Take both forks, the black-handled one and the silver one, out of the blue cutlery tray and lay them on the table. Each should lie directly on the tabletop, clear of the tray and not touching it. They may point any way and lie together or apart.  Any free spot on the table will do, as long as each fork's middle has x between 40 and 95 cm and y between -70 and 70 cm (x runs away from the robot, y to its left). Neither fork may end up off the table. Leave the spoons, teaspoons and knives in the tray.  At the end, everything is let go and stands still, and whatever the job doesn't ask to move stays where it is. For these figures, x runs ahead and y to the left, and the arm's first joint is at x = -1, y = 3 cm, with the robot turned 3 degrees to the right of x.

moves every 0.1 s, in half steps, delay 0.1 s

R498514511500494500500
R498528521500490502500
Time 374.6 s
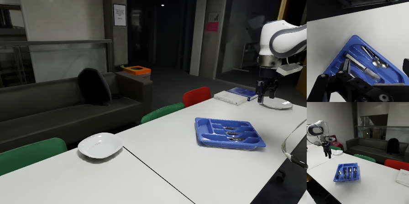C521 R637579466512599496416508446087e693476374

R495550540500480502500
R496568554499474504500
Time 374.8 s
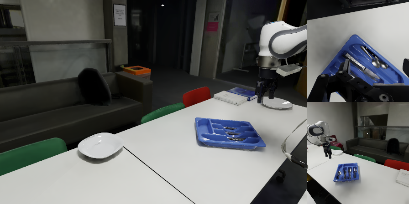C521 R636580467512599497417508444087e692476375

R497570558499472504500
R498574564499470504500
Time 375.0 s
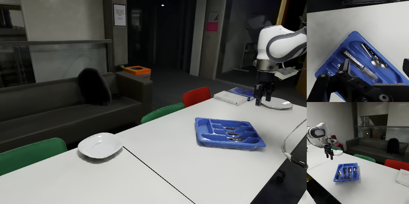C521 R636585470511599497421507439087e690476378

R494576566501470504500
R493576571501468504500
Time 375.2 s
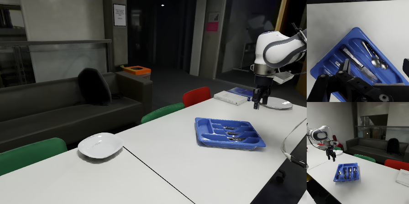C521 R636591474510599497425505434087e687476383

R493556558500474502500
R492554565500474502460
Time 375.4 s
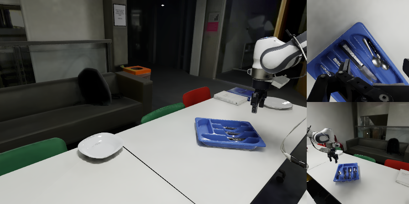C521 R635596478509600498430504428087e684477388

R489554571501472504460
R489562581501470506460
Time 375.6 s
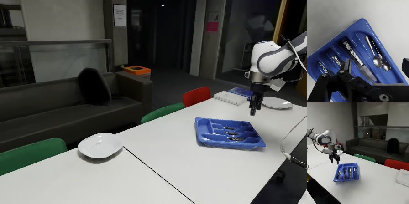C521 R635600481509600498435504424080e682478392

R492552569501476504460
R491554571499476504460
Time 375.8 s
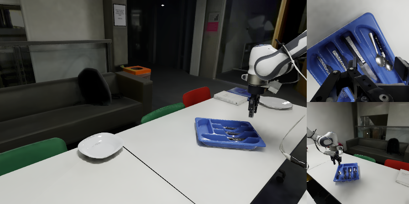C521 R634605485508600499441504419060e679479396

R488554576499474506466
R483558585500470508476
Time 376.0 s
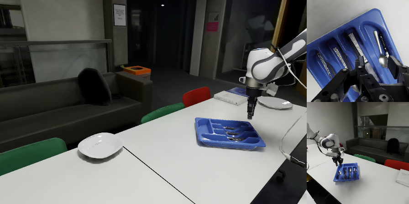C521 R634609489508600499446504416040e677480401

R487548574499478506486
R488548578499476506500
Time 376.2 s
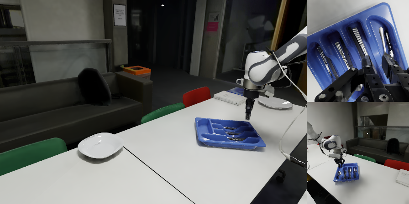C521 R634613494507600500452503412022e674482405

R485550582499474506500
R482552591500470508500
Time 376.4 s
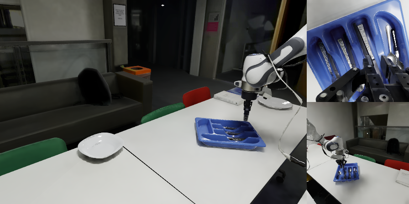C521 R633616498506600499458502409020e672485410

R484544576499478506500
R482546581500476508500
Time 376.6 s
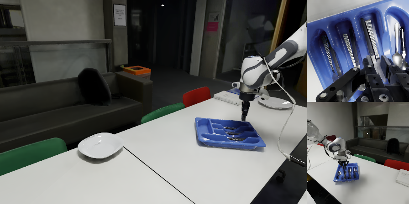C521 R633620503506600500464502407020e670487414

R480546587500474508500
R479546593500470508500
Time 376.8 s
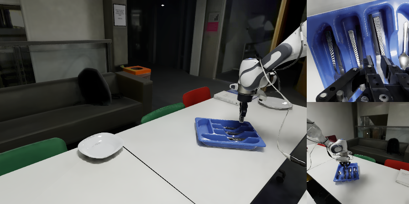C521 R632623508505600499470501405020e668490419

R482538581500478508500
R482536577500482508500
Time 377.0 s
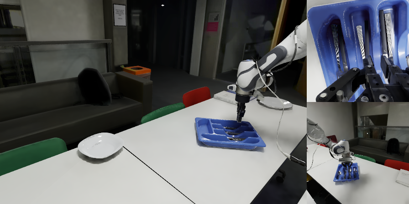C521 R632626513504600500477500403020e667494423

R483530570499488506500
R482526566499490506500
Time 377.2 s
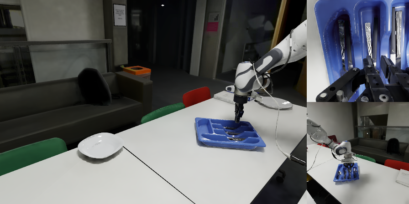C521 R631629517503600500481500402020e666497427

R482522558499492506500
R485518550499492504500
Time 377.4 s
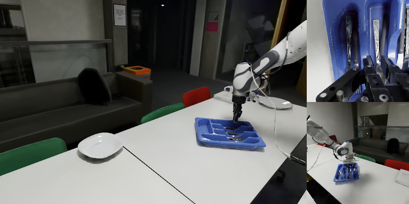C521 R631631522503600500484501401020e666500430

R489512537499494504500
R489508530
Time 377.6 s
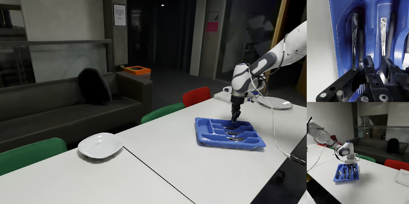C521 R630632525502600501485501401020e665502432

R491506526
R493504526
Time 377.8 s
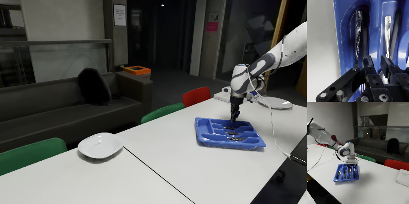C521 R630633526502600501486501401020e665503433

R493506526
R495506525
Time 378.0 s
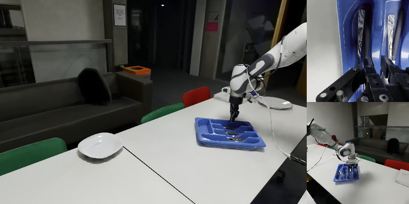C521 R629634528502600501486502401020e665504434

R494504521
R495502515
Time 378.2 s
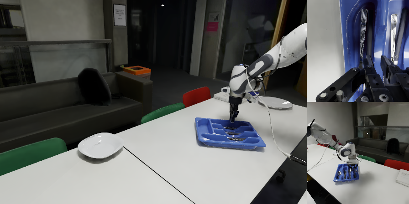C521 R629634529502600501487502401020e664505435

R494500511
R495498507
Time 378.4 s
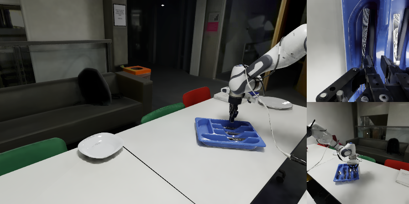C521 R629635530502600501487502401020e664506435

R495496505
R497496505
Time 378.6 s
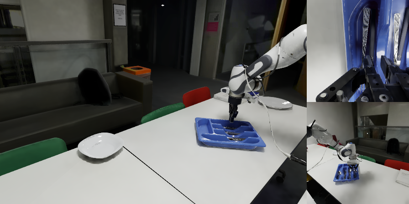C521 R629635530502600501487501401020e664506436

R497496505
R499498504
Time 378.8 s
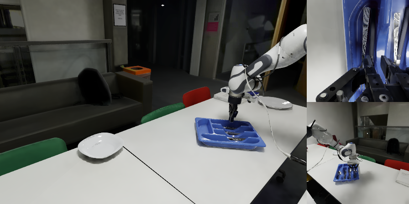C521 R629635530501600500487501401020e664506436

hold
hold
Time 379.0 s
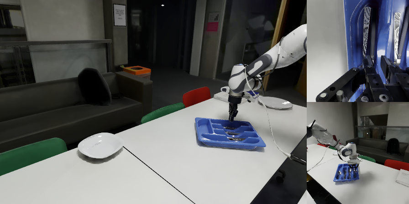C521 R629634531501600500487500401020e665507436

hold
hold
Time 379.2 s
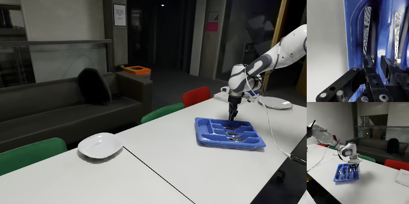C521 R629635531501600500487500401020e665507436

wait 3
R502514500500502500500
R502530498
R502544500
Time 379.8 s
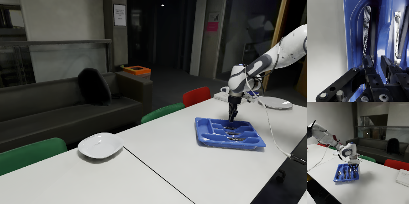C521 R628635530501600499487499401020e665507437

R500550502500504500500
R497548507
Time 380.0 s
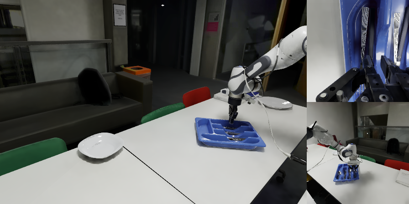C521 R629638529501600498486498401020e664508438

R496540511504504501500
R496534513506504501500
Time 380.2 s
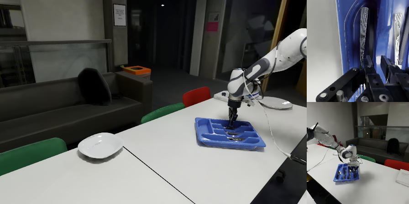C521 R629642529501600497486497401020e664510439

R496526513506504501500
R496524511506504501500
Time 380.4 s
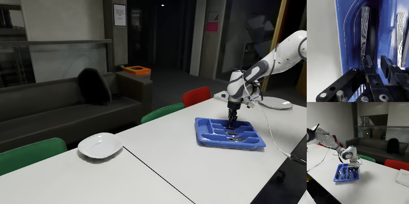C521 R629644529501600497486497401020e663512440

R496518511504504501500
R496512509504504501500
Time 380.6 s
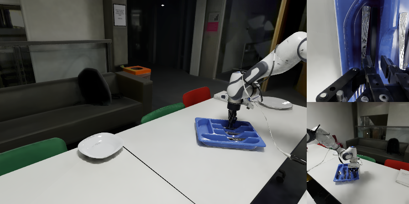C521 R629646529501600497486497401020e663512440

R496506511504504501500
R496502509506502501500
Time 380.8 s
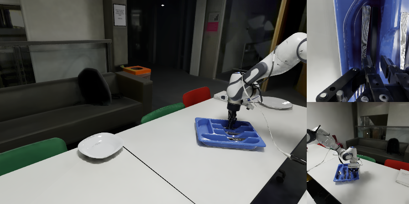C521 R629646529501600497486497401020e663513441

R496502509506502501500
R498502509504502501500
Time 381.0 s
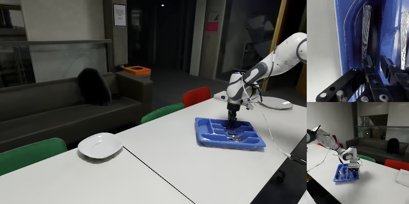C521 R629646530501600498486498401020e663513441

R499502504
R500506502
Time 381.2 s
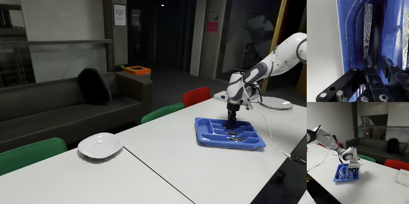C521 R629646530501600498486499401020e663513441

R500508500
R500510500
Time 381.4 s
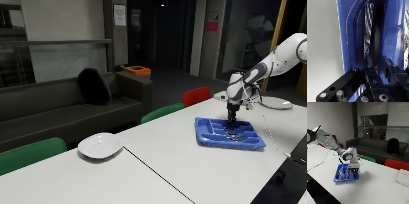C521 R629647531501600499485499401020e663513441

R502510500
R502508500
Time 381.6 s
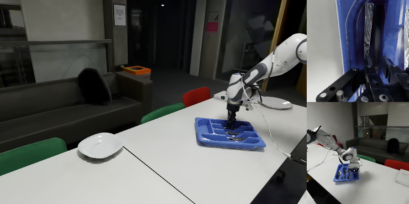C521 R628647531500600499485499401020e663514441

R502506500
R502506500
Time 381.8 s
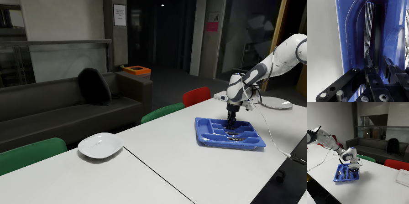C521 R628648531500600499485499401020e663514441

R502506500
R502506500502500500479
R502506500502500500479
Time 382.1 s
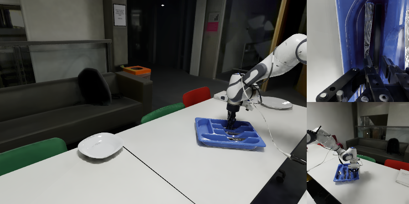C521 R628648531500600499485499401019e663514441

R502506498500500500482
R503506495500500500489
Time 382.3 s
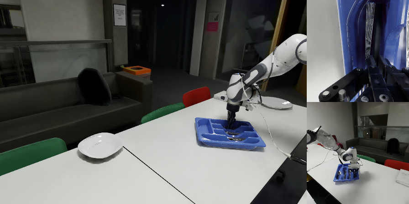C521 R628648531500600500485500401011e663514441

R503506495500500500489
R503506495500500498489
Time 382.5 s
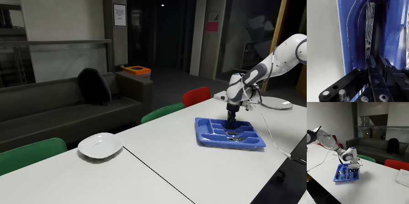C521 R628648531500600500485500401011e663514441

R503506495
R503506495
R503506495
R503506495
R503506495
R503506495
R503490495
R503474495
R503436495
R503400493
R518372511
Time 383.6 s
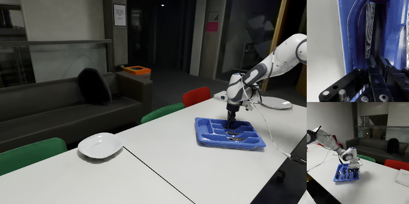C521 R628646532500600500485500401011e663513441

R537356526
R557388544
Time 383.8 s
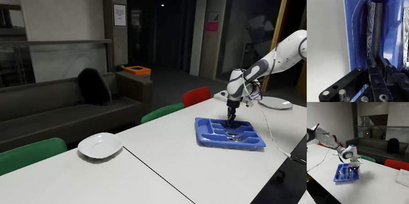C521 R628639533500600501484501401011e664510439

R568424560
R572460568
